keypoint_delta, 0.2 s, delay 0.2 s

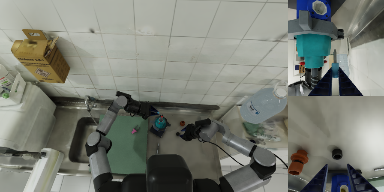R 251 1117 307, -32 94 16, -46 0 -89, 40. L 80 999 416, 86 50 -6, 8 -1 100, 13. Camera 1170, -1 88 48, 100 1 0

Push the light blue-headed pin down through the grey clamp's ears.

R500500500502500504498499496 L511504505498501489500500515
